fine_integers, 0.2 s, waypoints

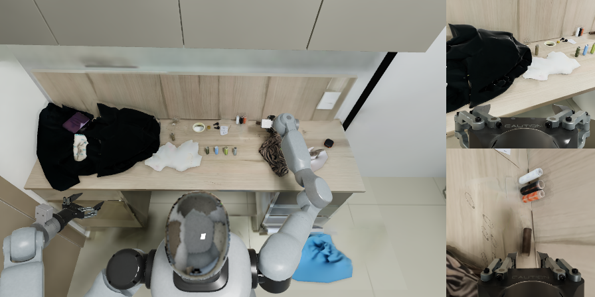R 803 -311 69, 65 11 -75, 76 -8 64, 33. L 298 460 200, 77 -28 -58, -35 -94 -1, 101. Camera -137 -37 1195, 56 -2 -83, -1 -100 2
80277,-31061,6858,18931,18129,8098,3318,29805,45970,20024,26178,-4724,13600,10100

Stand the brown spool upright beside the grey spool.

80889,-31247,6490,19459,17841,8410,3388,29805,45970,20024,26178,-4724,13600,10100
